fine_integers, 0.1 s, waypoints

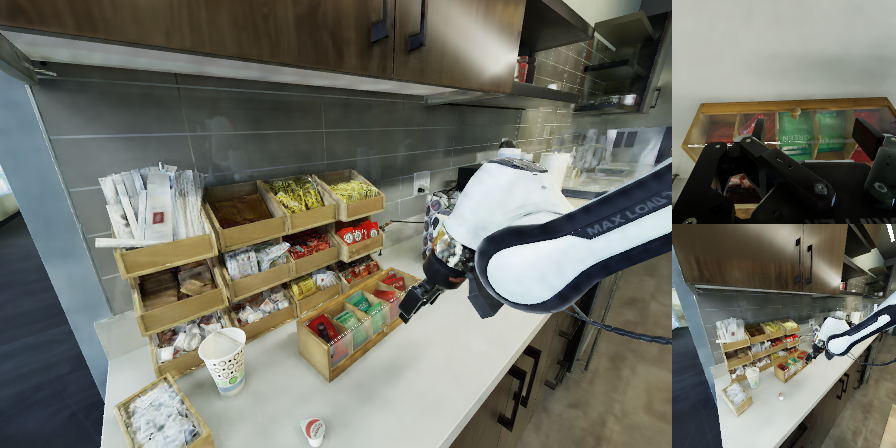R 547 67 135, 40 5 -92, -11 99 0, 88. Camera 242 452 493, 80 -50 -32, -54 -84 -4
54743,6666,13513,-1541,27257,362,8783

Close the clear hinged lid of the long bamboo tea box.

54968,6628,13420,-1617,27185,363,8743
